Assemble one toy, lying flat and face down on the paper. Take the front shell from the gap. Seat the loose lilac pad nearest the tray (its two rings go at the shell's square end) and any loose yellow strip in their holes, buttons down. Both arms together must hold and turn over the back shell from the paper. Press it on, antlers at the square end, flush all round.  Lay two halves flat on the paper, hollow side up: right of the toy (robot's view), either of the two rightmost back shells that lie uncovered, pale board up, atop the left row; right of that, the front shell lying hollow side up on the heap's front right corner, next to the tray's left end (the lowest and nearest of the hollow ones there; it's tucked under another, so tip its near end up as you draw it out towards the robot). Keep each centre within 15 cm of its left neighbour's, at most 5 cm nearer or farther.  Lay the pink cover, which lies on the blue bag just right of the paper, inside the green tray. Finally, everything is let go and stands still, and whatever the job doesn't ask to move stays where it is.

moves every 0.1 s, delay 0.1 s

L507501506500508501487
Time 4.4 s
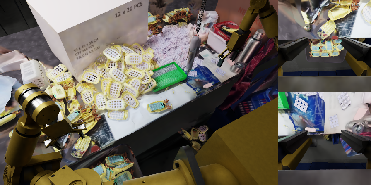C554 R628702443499600498588502547092e677649428 L427697323501600502588498547091e407652283

R503500500 L513502512500516502487
R503500500 L527504525501532504490e505488523
L538505536501545505500e510484533
L540505539499549507500
L543505541499550507500
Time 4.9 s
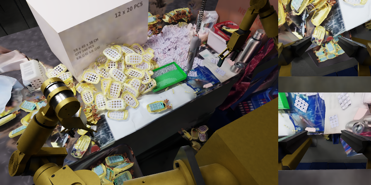C554 R628702443499600498588502547092e677649428 L441700335496600503599505484077e412648294

L546505542498551507500
L545505541497551508500e532482543
L546504542497551508500e534479542
L543503542496549509500
L544504541495549509500
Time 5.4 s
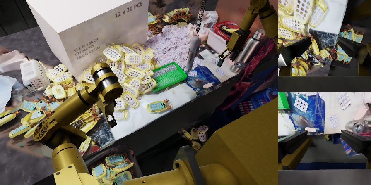C554 R628702443499600498588502547092e677649428 L464704357487599506540511409077e429641315

L545504542494550509500
L544504542493549509500
L544504541493548510500
L541511542495538508500
L539517543496528506500
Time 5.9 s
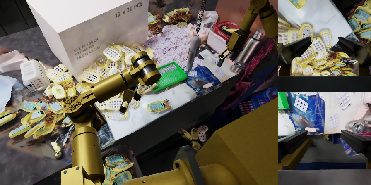C554 R628702443499600498588502547092e677649428 L486709379480598509453499412077e453632329

L528526537497514504500
L521532532500503502500
L509526517
L501518503
L498508500
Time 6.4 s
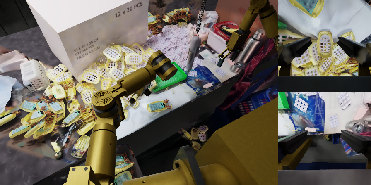C554 R628702443499600498588502547092e677649428 L495720393478597511442496418077e470631333

L498502499
hold
hold
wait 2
L498506501498499501500
L497513502496497502500
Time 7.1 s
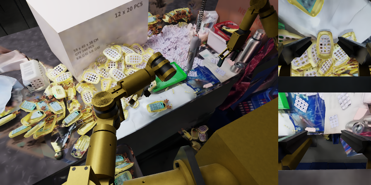C554 R628702443499600498588502547092e677649428 L494722393477597510443495418077e472632332

L498516501497497501500
L499517500498499501500
L497514500
L498510500
L499506499500500500495
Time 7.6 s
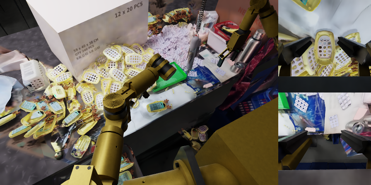C554 R628702443499600498588502547092e677649428 L492729394476597506445491417077e479634332

L500502499500500500495
L501500500500500500490e500496501
L500500500500500500490
L498499501500500500490
L499499501500500500490
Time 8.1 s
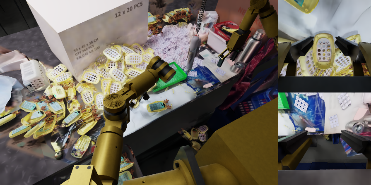C554 R628702443499600498588502547092e677649428 L493731393476597505445491417062e479634332

L500500500500500500490
L500500500500500500490
L500500500500500500490
L500500500500500500495
L500500500500500500495
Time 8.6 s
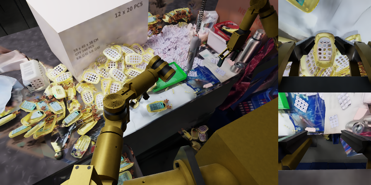C554 R628702443499600498588502547092e677649428 L493731392476597505445491417058e479634332

L500500500500500500495
L500500500500500500505
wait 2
R494500495500504500493 L503494499
R488501490500508500493 L505487498
R473502477500516500495 L507480498
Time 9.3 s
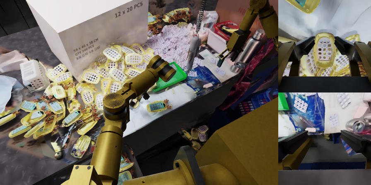C554 R627702442499600498590502543088e674650427 L493730392476597505445490417058e478633332

R461502467500523500500e466506495 L509477497500499500500
R451502460501525500500e458505493 L508480497504489498500
R452502459501527499500 L506484497507480496500
R447503458501527501500 L501490495509470494500
R446504457500526501500 L498495495511461492500e466503499
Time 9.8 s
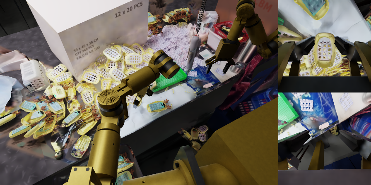C554 R605704423500600500599500489085e652655421 L497720390479598507472501404058e472630332

R445505459499526501500e453502479 L497498494511458490500e464506496
R443505461499526502500e458497479 L494497495511457490500
R445506468500525501500 L496497494510456489500
R443507468499524502500 L496499493509457489500
R442508469499524502500 L497499493508457488500
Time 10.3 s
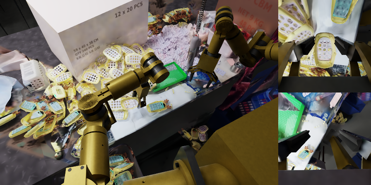C554 R580707408499600500583501445085e631656410 L496717388489598514548518414058e458634330

R441509471498524502500 L498499492507457487500
R440509472497523502500e464489469 L497500493505459487500
R440510473497523502500e466485470 L497500493504462488500
R441510476498523502500 L498500494503470490500
R441509474498523502500 L499500495502477492500
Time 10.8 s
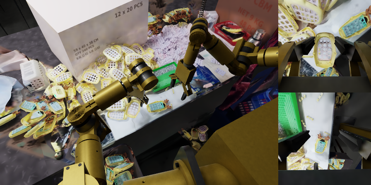C554 R549713396495600498548501413085e612653394 L495716385498598520596507474058e449643325

R448511476496518505500 L499500497501484494500
R454513477495512508500 L500500498500491496500
R468515485496507510500 L500501499500496499500
R479515489496502510500
R489513494497501507500e513518504
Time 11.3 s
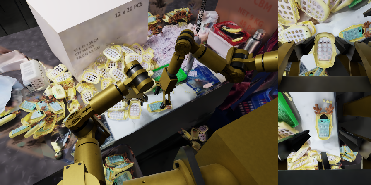C554 R524719387479598494525500403085e605652383 L495716384501598521600500495058e447647322

R495509497498501504500e511512506
R499505501
R500502500
hold
hold
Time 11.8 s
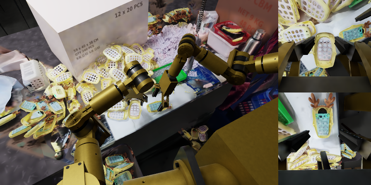C554 R523721386475597493524499403085e608656383 L495716384501598521600500495058e447647322

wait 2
R499508501
R497516501
R497521499500499500500
R497521499
R498517499
R498512498
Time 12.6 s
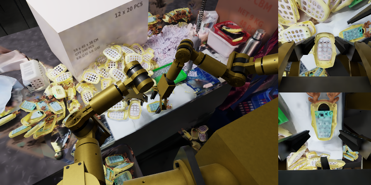C554 R520730387474596493524499403085e609658382 L495716384501598521600500495058e447647322

R499506499500500500495
R500502499500500500495e501498504
R500501500500500500492e501498505
R501501502500500499492
R500500501500500500492
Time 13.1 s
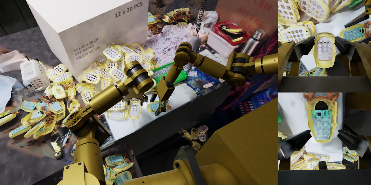C554 R520732386475596493525499403077e609658383 L495716384501598521600500495058e447647322

R500500500500500500492
R500500500500500500492
R500500500500500500492
R500500500500500500492
R500500500500500500492
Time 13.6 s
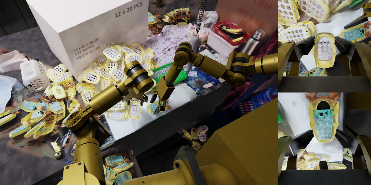C554 R520732386474596493525499403066e609658383 L495716384501598521600500495058e447647322

R500500500500500500495
R500500500500500500495
R500500500500500500506
hold
hold
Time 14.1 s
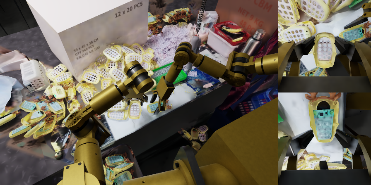C554 R520732386474596493525499403065e609658383 L495716384501598521600500495058e447647322

hold
R500492500
R501484500
R511478506
R521475513502500499500
R538478524503501499500
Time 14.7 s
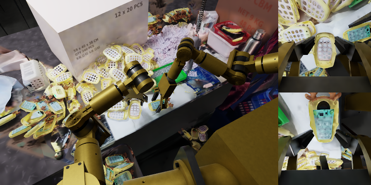C554 R524725387475597493525499403065e610658385 L495716384501598521600500495058e447647322

R549479529503501499500
R553484532503501498500 L506502503
R550485531503501498500 L513505507
R541488526502501499500 L525509513
R533491521502501499500e515507509 L534513518
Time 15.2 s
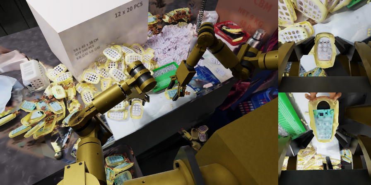C554 R547715400478597497524503403065e621662396 L498718385501598521600500496058e451647324

R522494514e507506502 L538514520
R512496507 L539514520500500501500
R505499503 L535513517
R502500502 L531513514
L522514510
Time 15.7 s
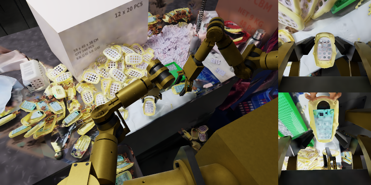C554 R555712405478598499523504403065e626664399 L517727395500598520600500496058e470645328

L515514506
L508512503e510495502
L504510501e504495502
L499506501500500501521
L498502501500500501521
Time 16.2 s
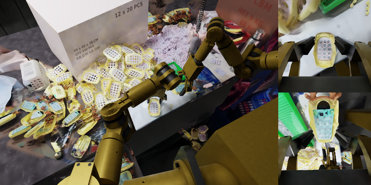C554 R555712405478598499523504403065e626664399 L522732397500598520600501495062e476643328

L499500500500500500515
hold
hold
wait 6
R500500500500500500508 L500492500
L500483500
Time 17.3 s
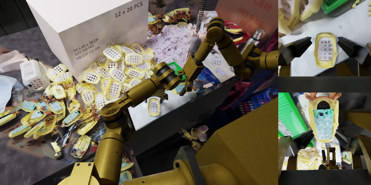C554 R555712405478598499523504403065e626664399 L521732397500598520600501495078e475643328

L498473498502502497510
L495467496505504494510
R497495498502493500500 L485467491510508487507
R495490496503486501500 L480469486513512482500e406525468
R489478493505472503500 L471473481515513480500e403531448
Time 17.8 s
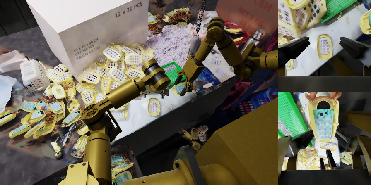C554 R555711404478598499530506405065e625662400 L520716395517594530598488484086e456645324

R485469491507460503500 L469473480517512480500
R482464491510456504500 L468475477518511480500
R481462491510454505500 L468476476518511480500
R481462490510454506500 L468477477517510481500
R481462491511455506500 L468477478518508481500
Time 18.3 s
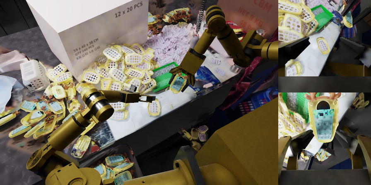C554 R546694397473596493591523465065e620648407 L508697384562561549577464447086e416660286

R482463491512455506500 L473475480519507481500
R481462490512455507500 L475477482518506481500
R481462489512455507500 L484473487518506481500e516529462
R482462489513455507500 L491467491520506479500e531540478
R482462489514456508500 L501465495520505478500
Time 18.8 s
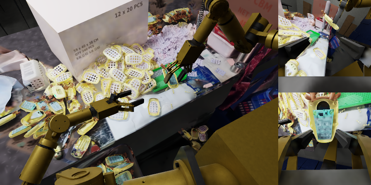C554 R539677392469595490584532544065e616632411 L499683376582521553557468424086e412667261

R481462489514456509500 L507464498519504479500
R481462489514456509500 L513460502520504480500
R481461488514457509500 L517458506520503480500
R482463488514459509500 L520457508520503480500
R483466489514461509500 L521457508519502481500
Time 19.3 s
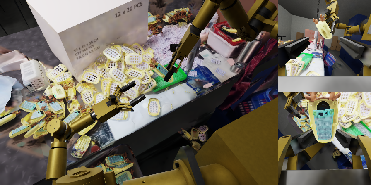C554 R528656385463592486507518598065e612615410 L505663375584468543540485410086e434684269

R487472491512469507500 L519461508516501483500
R489477493509477506500 L517467507514501485500e540503537
R493485495506484504500 L513474506512501488500e533499533
R496491497503491502500 L511477505510500489500
R498495499502496501500 L507484503506500493500
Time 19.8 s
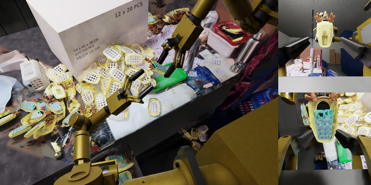C554 R524647382461590484467503594065e610606408 L512649378574441532537498407086e451687284

R499498499 L505490502503501496500
L502495501
L501498501
hold
hold
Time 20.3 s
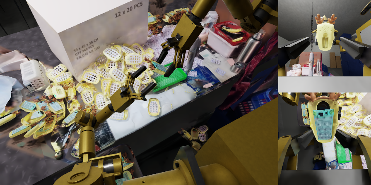C554 R523646382460590484465501594065e609605407 L514645379571436529537500407086e455686288

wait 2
L507496501
L514493502500499500500
L517490503
L517490503
L513490503
L509492502
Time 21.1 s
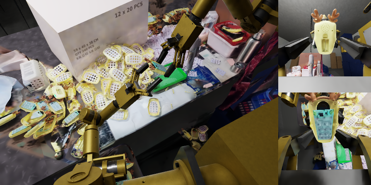C554 R523646382460590484465501594065e609605407 L520640381571436529538501408086e458686288

L505496501501500500493
L502499500501500501493
L500500500500500500486
L500500500500500500486
L500501500500500500486
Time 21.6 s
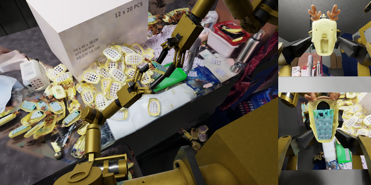C554 R523646382460590484465501594065e609605407 L522639381571436528538501407070e459687289

L500500500500500500486
L500500500500500500486
L500500500500500500486
L500500500500500500493
L500500500500500500493
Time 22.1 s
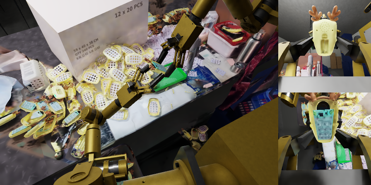C554 R523646382461590484465501593065e610605408 L522639381571436529538501407067e459687288

L500500500500500500493
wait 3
R499501500498500503500 L500500500498500504490
R498501500497500507500 L501501500497500507490
R498503500495500512500 L501503499496500512490
R498504500493500515500 L500502499494500516490
